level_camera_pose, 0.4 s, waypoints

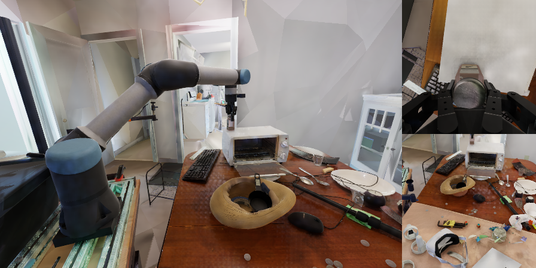R 188 204 1062, 0 100 0, 25 0 -97, 40. Camera 492, -1 27 96, 100 5 0
R547551516500600500525500403040

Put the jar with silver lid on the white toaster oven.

R547549515500600500524500403058
